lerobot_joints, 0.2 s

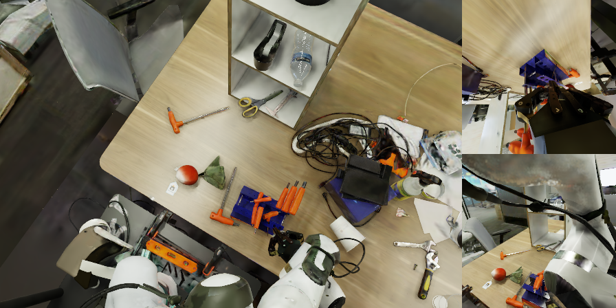R joints -65 30 17 -132 45 134 -142, 381 -223 108, 31 60 -74, -82 56 11, 0. Camera 251 -115 1345, 22 13 -97, 54 -84 1
{"j1.pos": -64.9, "j2.pos": 30.2, "j3.pos": 17.3, "j4.pos": -132.3, "j5.pos": 45.3, "j6.pos": 134.0, "j7.pos": -142.4, "grip.pos": 0}

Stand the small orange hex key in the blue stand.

{"j1.pos": -65.3, "j2.pos": 28.6, "j3.pos": 17.8, "j4.pos": -133.6, "j5.pos": 46.2, "j6.pos": 133.7, "j7.pos": -143.8, "grip.pos": 1}
